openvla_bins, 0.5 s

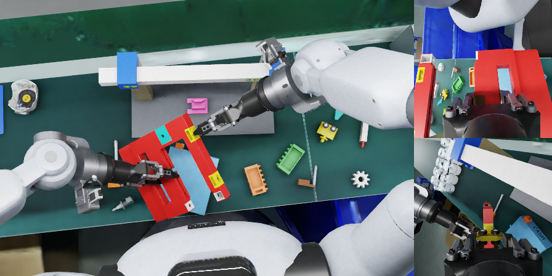R -7 -19 1004, -69 34 63, 55 -32 77, 45. L -87 93 1106, 70 16 69, -70 33 63, 44. Camera 1273, 0 -17 -99

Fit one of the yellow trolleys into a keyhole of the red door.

128 128 128 144 119 113 0 128 129 128 128 127 128 0
